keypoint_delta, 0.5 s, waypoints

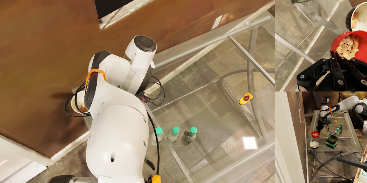R -77 823 440, -28 96 7, -92 -29 27, 5. Camera 958, 0 89 45, 100 1 0

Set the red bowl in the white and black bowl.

R404503490501501485508504468
